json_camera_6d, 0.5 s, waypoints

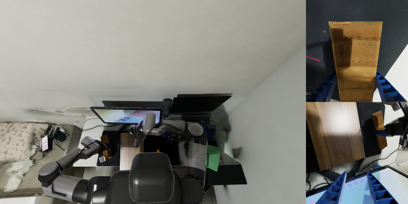R -152 245 990, -47 42 78, -88 -23 -40, 39. L -412 409 1134, 7 44 90, -94 33 -9, 65. Camera 1239, 0 -49 -87
{"right": {"position": [-0.152, 0.245, 0.990], "rotation": [-0.011, 0.875, -0.485, -0.885, -0.234, -0.403], "gripper": 0.039}, "left": {"position": [-0.412, 0.409, 1.134], "rotation": [0.337, 0.836, -0.432, -0.939, 0.333, -0.089], "gripper": 0.065}}

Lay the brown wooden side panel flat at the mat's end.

{"right": {"position": [-0.152, 0.245, 0.991], "rotation": [-0.017, 0.875, -0.485, -0.886, -0.238, -0.398], "gripper": 0.040}, "left": {"position": [-0.418, 0.416, 1.142], "rotation": [0.267, 0.847, -0.460, -0.963, 0.249, -0.103], "gripper": 0.025}}
